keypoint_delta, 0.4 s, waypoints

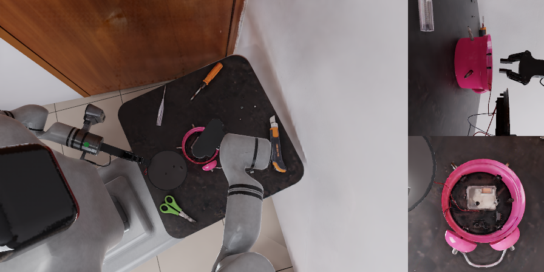R 89 836 90, 3 100 9, 57 -9 82, 21. L -172 827 70, 92 23 -31, 21 -97 -7, 2. Camera 922, -1 98 18, 100 1 0

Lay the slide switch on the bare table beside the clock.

R466503523508501489489501509 L500500500499505500501496500
